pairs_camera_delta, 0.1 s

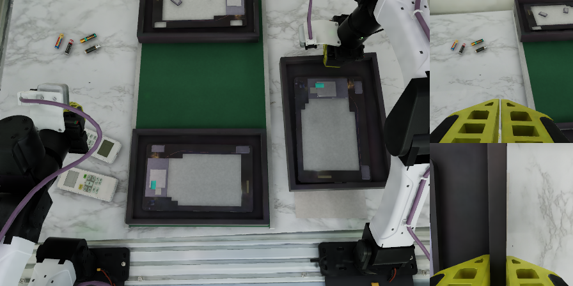R 255 -194 848, -20 26 94, -3 -96 26, 11. L -270 -68 713, 8 -69 72, 100 7 -4, 0. Camera 856, -3 -30 -95

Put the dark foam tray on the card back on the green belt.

R: position x=-5 y=+20 z=-5 rotation rx=-6.5 ry=-1.2 rz=+1.1 grip=-11 | L: position x=+0 y=+0 z=+0
